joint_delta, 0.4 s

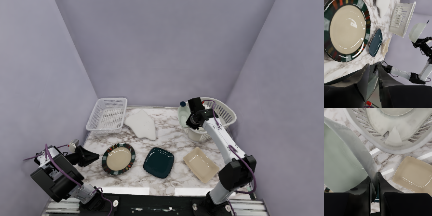R joints 18 94 96 -58 16 44, 383 -199 249, 59 -9 -80, -44 -87 -23, 10. L joints 55 84 52 -76 62 22, 198 349 167, 63 -62 -46, 33 -32 89, 19. Camera -127 -23 902, 71 1 -71, 3 -100 2

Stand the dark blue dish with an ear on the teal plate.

R587443407515542578490 L500500500500500500499
